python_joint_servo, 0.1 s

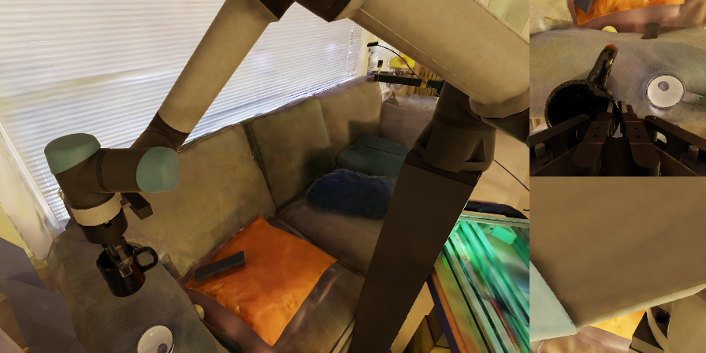R joints -135 -27 78 -141 -90 136, 414 613 420, 0 0 -100, -100 0 0, 6. Camera -75 672 907, 59 -60 -55, -72 -70 0
arm.servo_j([-2.348, -0.466, 1.355, -2.457, -1.569, 2.368])
arm.gripper.move(0.006)

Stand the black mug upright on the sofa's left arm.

arm.servo_j([-2.348, -0.430, 1.341, -2.477, -1.570, 2.367])
arm.gripper.move(0.000)
